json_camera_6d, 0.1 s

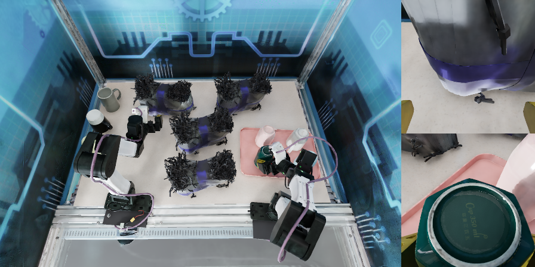R 291 102 976, -47 -33 82, 82 -51 26, 75. L -252 -80 1063, 7 -59 80, 100 2 -8, 93. Camera 963, 0 -50 -86
{"right": {"position": [0.291, 0.102, 0.976], "rotation": [-0.337, -0.793, -0.508, 0.817, -0.515, 0.261], "gripper": 0.075}, "left": {"position": [-0.252, -0.080, 1.063], "rotation": [-0.033, -0.804, -0.594, 0.997, 0.016, -0.076], "gripper": 0.093}}

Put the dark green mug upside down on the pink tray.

{"right": {"position": [0.278, 0.109, 0.972], "rotation": [-0.292, -0.788, -0.542, 0.797, -0.514, 0.319], "gripper": 0.065}, "left": {"position": [-0.252, -0.080, 1.063], "rotation": [-0.033, -0.803, -0.595, 0.997, 0.015, -0.076], "gripper": 0.093}}
